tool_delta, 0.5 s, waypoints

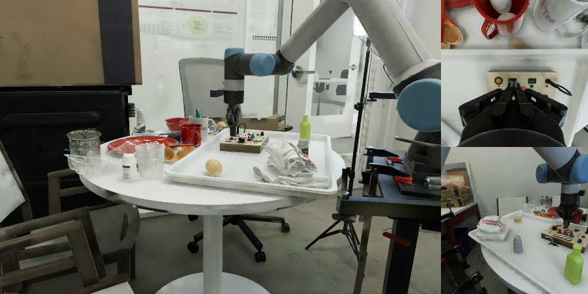R 51 254 1214, 0 100 0, 29 0 96, 1. Camera 320, 0 25 97, 100 -1 0

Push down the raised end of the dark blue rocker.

R503503505500500500499
